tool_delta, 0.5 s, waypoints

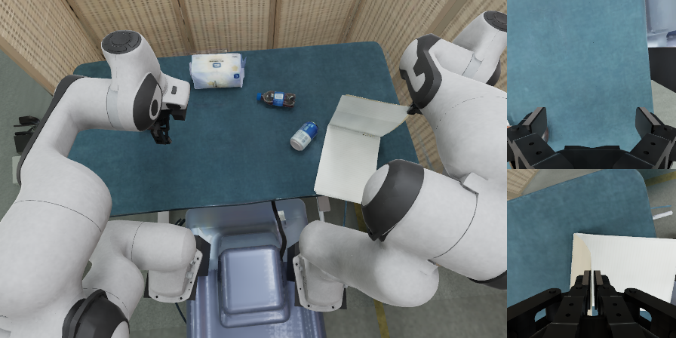R 494 754 471, 0 100 1, -17 1 -98, 4. L -230 733 394, 0 100 1, -9 1 -100, 85. Camera 1044, 1 94 34, 100 -1 0

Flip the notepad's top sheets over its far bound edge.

R509384501496499500496
